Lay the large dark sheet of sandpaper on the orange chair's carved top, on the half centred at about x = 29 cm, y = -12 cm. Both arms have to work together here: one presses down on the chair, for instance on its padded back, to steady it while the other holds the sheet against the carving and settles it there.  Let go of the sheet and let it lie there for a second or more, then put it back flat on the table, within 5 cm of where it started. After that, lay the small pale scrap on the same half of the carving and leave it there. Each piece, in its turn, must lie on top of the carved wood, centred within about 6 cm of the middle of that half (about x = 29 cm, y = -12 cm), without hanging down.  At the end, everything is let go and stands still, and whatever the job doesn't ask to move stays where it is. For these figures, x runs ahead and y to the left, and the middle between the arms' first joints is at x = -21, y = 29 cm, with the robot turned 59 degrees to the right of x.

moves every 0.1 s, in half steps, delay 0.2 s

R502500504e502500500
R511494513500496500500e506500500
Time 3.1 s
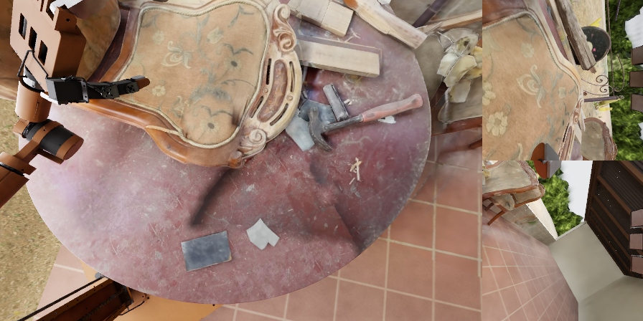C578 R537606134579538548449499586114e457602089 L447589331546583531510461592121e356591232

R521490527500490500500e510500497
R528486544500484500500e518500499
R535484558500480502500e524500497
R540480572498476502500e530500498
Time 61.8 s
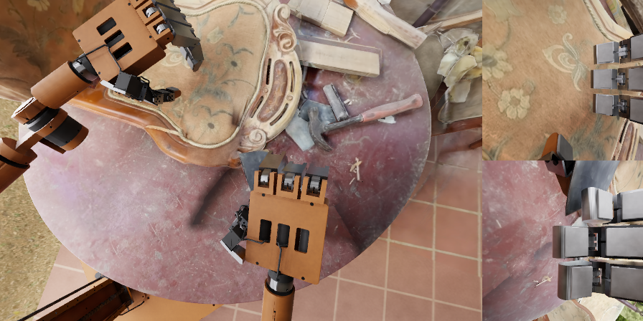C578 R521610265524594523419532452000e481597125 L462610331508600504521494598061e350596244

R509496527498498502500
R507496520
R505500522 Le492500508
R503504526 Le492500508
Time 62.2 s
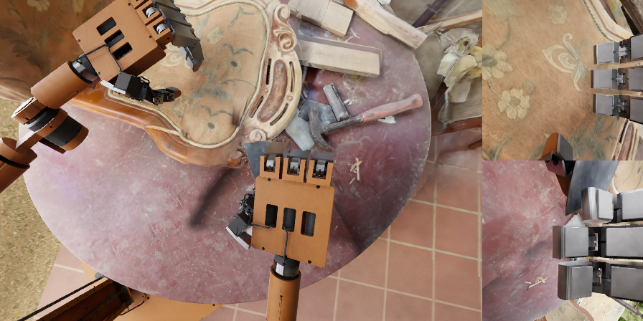C578 R524609270523595522419531451000e484594130 L462610331508600504521494598061e350596244

R502502528
R503502526
R503500524498498500500
R503502522
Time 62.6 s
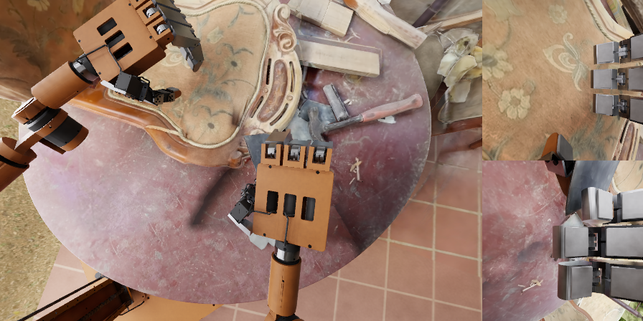C578 R524610276523595521419531451000e485591136 L462610331507600504521494598061e349596245

R503502520
R501502516
R501502514
R501502514
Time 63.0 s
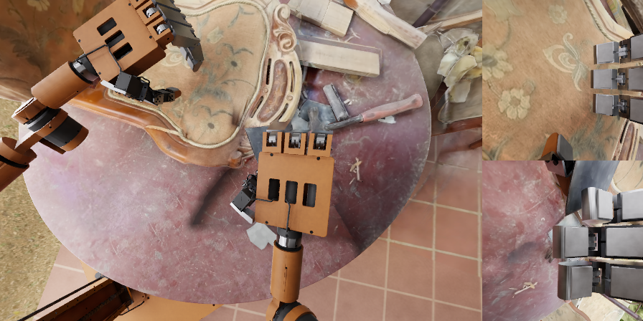C578 R525611280523595521419531450000e486588141 L462610331507600504521494598061e349596245

R499502512
R499502512e512492507
R501504512e514492507
R501502510
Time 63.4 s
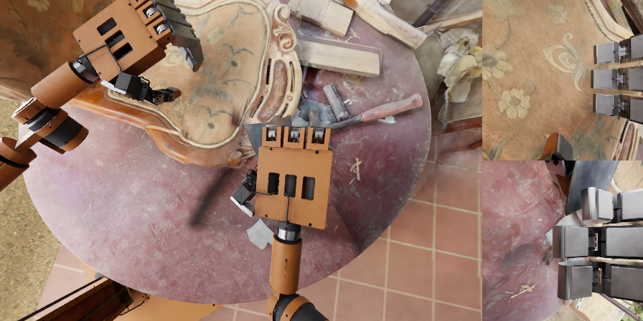C578 R525612283523595521419531450000e486586144 L462610331507600504521494598061e349596245

R500502508
R502504506
R500500508
R500500506
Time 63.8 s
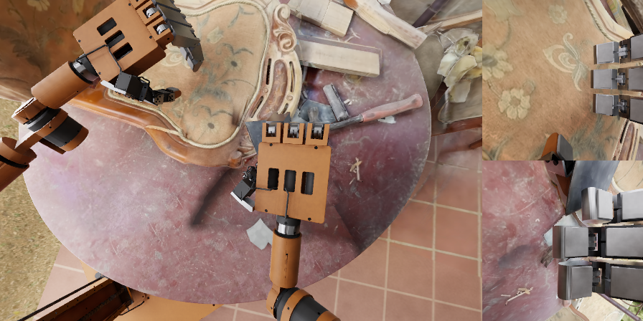C578 R525613285523595520419531450000e488584146 L462610331507600504521494598061e349596245

R500502506
R500502506
R500500504
R500500504
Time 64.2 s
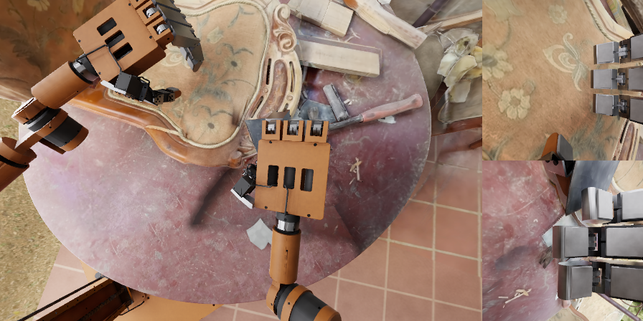C578 R525613286523595520419531450000e488583147 L462610331507600504521494598061e349596245

R502502504
R502502504e512496501
R500502504e512496499
R500502504
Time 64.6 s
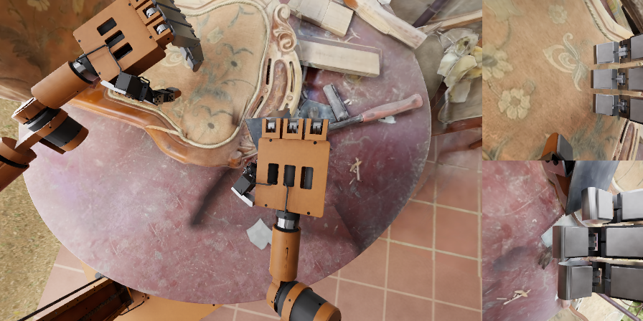C578 R525613287523595521419531450000e488582149 L462610331507600504521494598061e349596245

R500502504
R500502504
R500502506
R500500504
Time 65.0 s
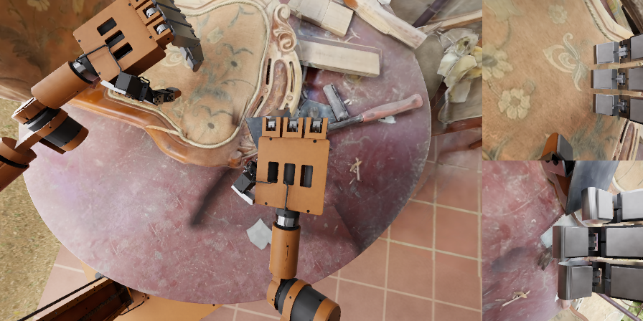C578 R525614288523595521419531450000e490581149 L462610331507600504521494598061e349596245

hold
hold
hold
hold
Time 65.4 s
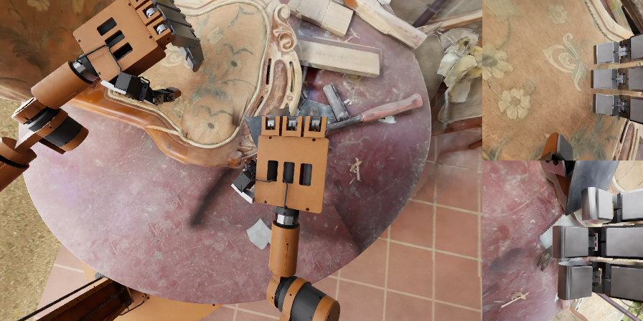C578 R525614288523595520419531450000e490580150 L462610331507600504521494598061e349596245

L500502500
L500504500
L500504500
L500504500
L500506500
L500504500
L500504500
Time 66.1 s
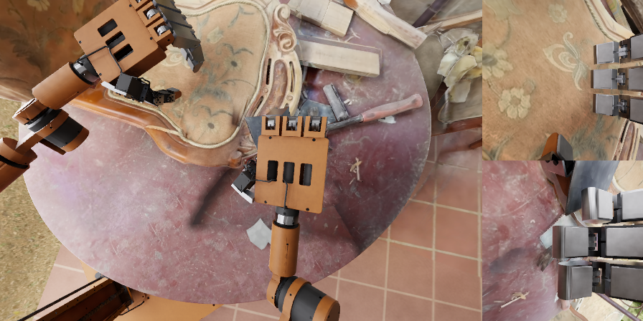C578 R525614288523595520419531450000e490580150 L462611331507600504522494597061e349596245

L500506500
L500504500
L500502500
L500504500
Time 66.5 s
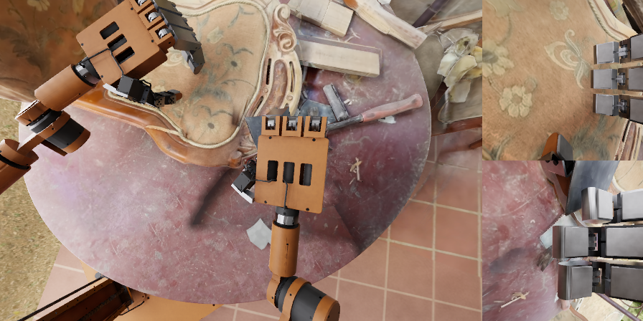C578 R525614288523595520419531450000e490580150 L462612330507600504522494597061e350596244

L500506500
L500506500
L500506500
L500504500
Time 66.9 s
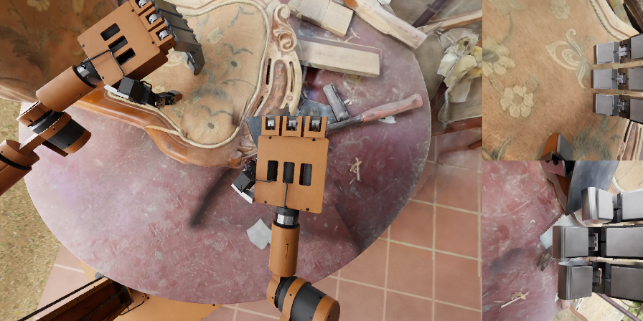C578 R525614288523595520419531450000e490580150 L462613330507600504522494597061e350596243

L500504500e494500506
L500504500e492500506
L500504502
L500504500
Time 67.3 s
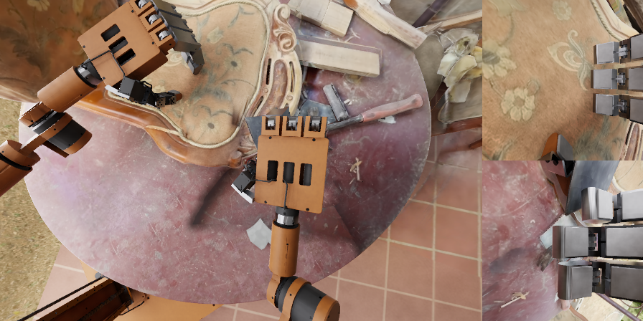C578 R525614288523595520419531450000e490580150 L462614331507600505521494598061e350596243

L500504500
L500504500
L500506500
L500506500
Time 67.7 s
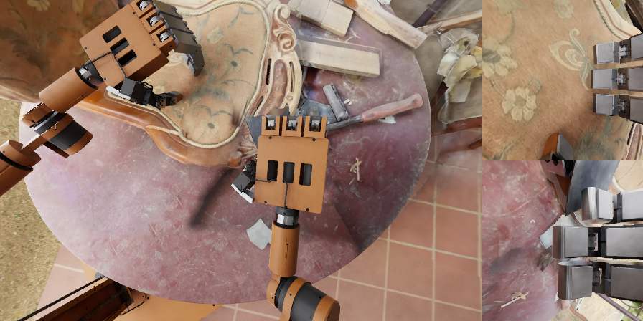C578 R525614288523595520419531450000e490580150 L462615331507600504521494598061e350596244

L500504500
L500500500
hold
hold
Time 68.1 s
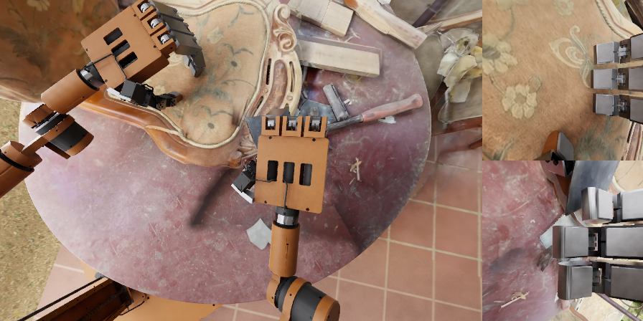C578 R525614288523595520419531450000e490580150 L462615330508600504522494597060e350596243

hold
L500502500
L500504500
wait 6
R502504500496500502500
R502506500492500502500
R500504500494500500500
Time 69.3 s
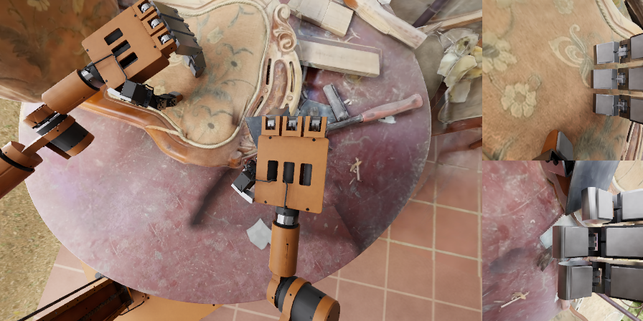C578 R525614288523595520419530450000e490580150 L462615330508600504522494597060e350596243

R498504500494500500500
R500506500
R502506500496500500500
R500502500496500500500
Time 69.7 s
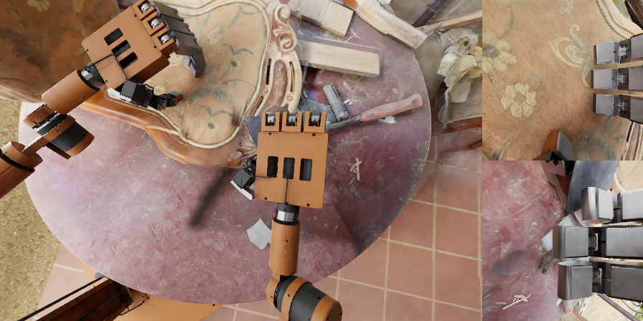C578 R525615289522596516419527448000e490580150 L462615330508600504522494597060e350596243

R500504498496500500500
R500504500494500500500
R502506500
R502504500496500500500
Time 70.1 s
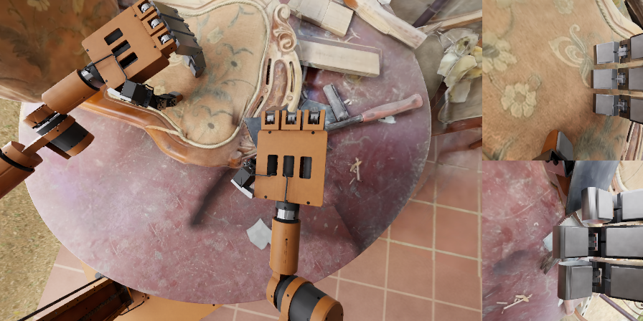C578 R525616289521597513419525447000e491580150 L462615330508600504522494597060e350596243

R500502500496500502500
R502506498494502500500
R500504500494500500500
R500504500e516496497
